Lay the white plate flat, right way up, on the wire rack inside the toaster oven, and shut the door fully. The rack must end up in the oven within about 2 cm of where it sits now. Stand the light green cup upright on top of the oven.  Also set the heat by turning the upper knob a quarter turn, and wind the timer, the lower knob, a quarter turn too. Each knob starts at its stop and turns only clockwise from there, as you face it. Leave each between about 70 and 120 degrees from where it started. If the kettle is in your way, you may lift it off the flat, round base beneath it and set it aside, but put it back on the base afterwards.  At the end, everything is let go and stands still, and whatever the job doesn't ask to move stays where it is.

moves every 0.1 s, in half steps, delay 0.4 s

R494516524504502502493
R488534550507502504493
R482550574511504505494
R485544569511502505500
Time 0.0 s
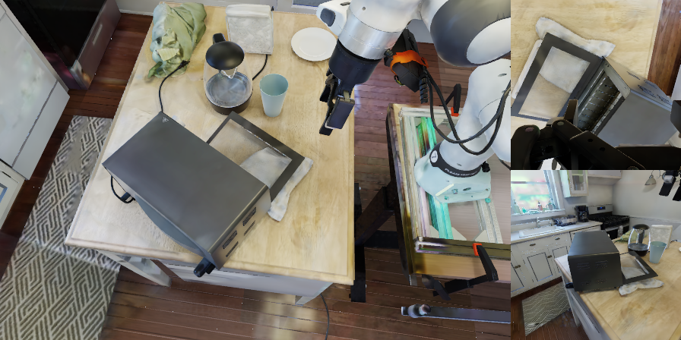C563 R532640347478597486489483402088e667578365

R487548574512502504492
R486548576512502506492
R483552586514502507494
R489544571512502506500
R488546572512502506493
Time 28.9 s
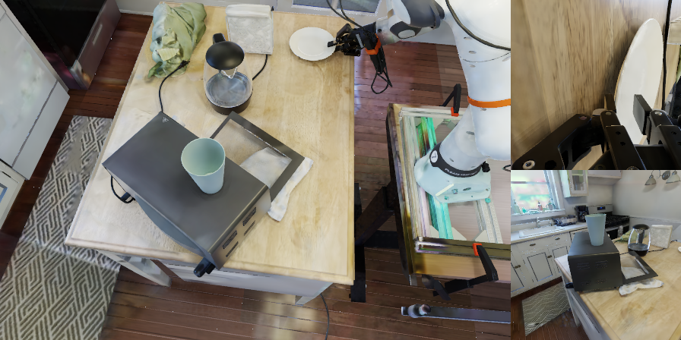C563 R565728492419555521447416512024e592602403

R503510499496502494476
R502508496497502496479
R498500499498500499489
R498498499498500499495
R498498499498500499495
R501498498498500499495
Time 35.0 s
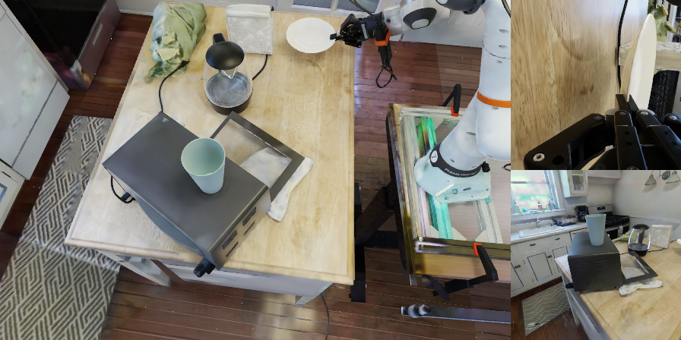C563 R562710482412546513454411506003e605589397

R473476390500470504497
R479478409498476504497
R476478407498476504497
R474480406498474504497
R469482394499470502497
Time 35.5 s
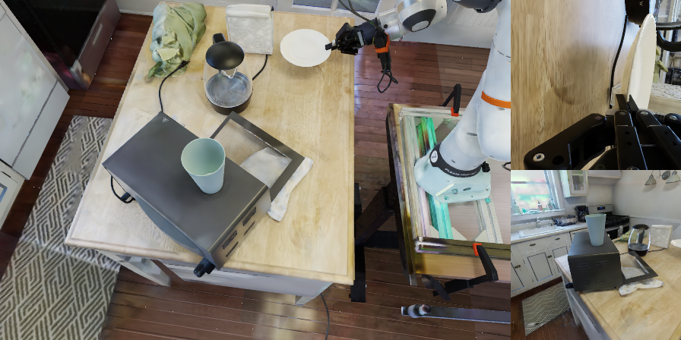C563 R557709470411546501454411500003e608586394

R477484414499476502497
R475484413501476503497
R471484411501474503497
R467484402500470500497
R476486420500476500497
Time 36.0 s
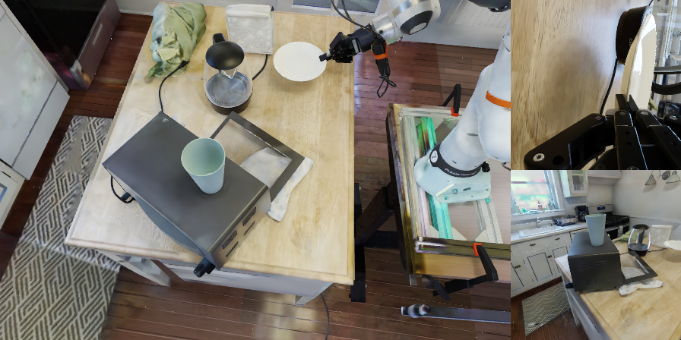C563 R551707456412545486456411493003e611583391

R472486418500476500497
R469488417500476500497
R464488408500472500497
R474490424501478498497
R470490426501476498497
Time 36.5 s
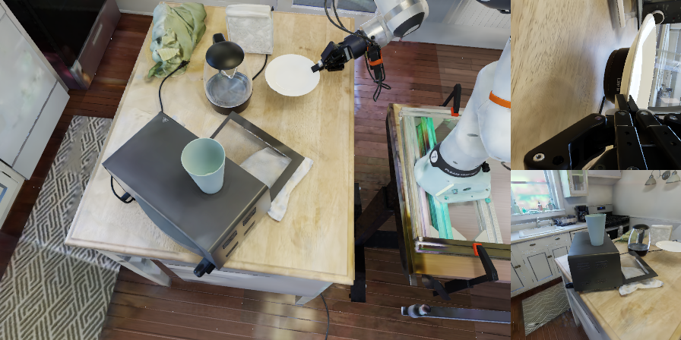C563 R543705441415544471459410486003e613582388

R466490426501474498497
R458488420501470498497
R467488436501476498497
R464488434499474497497
R462490433499474497497
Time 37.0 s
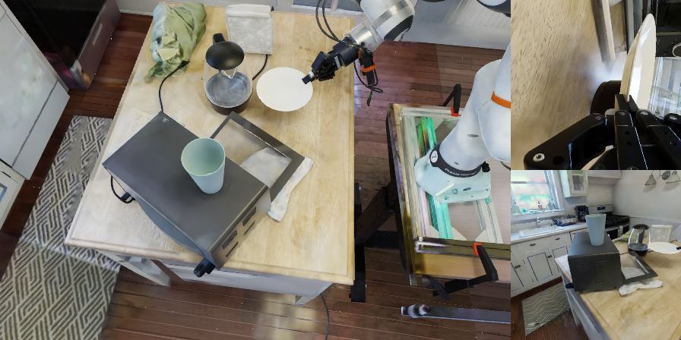C563 R535704428420543459462410480003e612581386

R455490425498470495497
R466494440498476495497
R462498438496476494497
R461500435496476494497
R454502427495472493497
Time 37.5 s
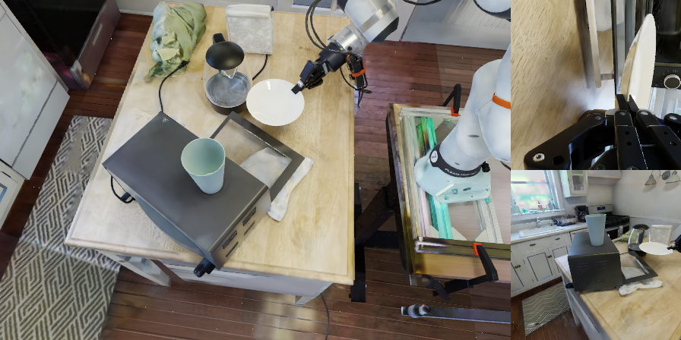C563 R526703417426543448466410473003e610582383

R468504443495478493497
R466506440496480491497
R463506436497482492497
R459502430496482494497
R451502424496484494497
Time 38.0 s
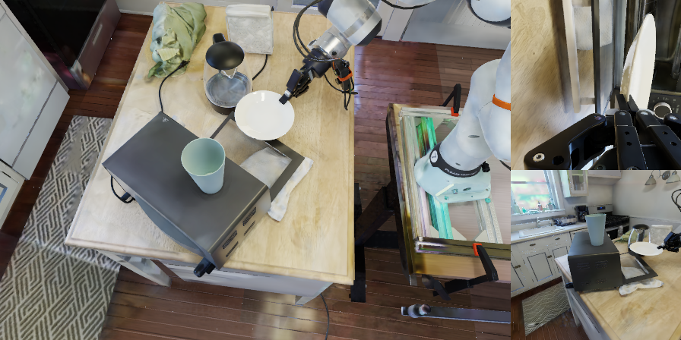C563 R516701405434543439471410468003e607582381

R448504422496486494497
R449506429496490494497
R449510429497496492497
R446512430499498493497
R451514437499500493497
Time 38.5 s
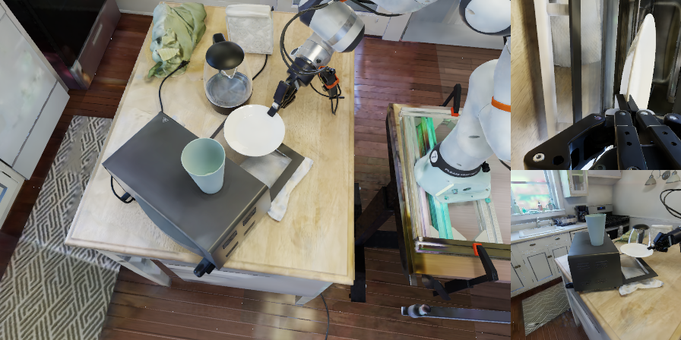C563 R508700393441543432475410465003e602584378

R450514434501502494497
R449514433502502492497
R452514440502502492497
R450512436500502491497
R447514432499502493497
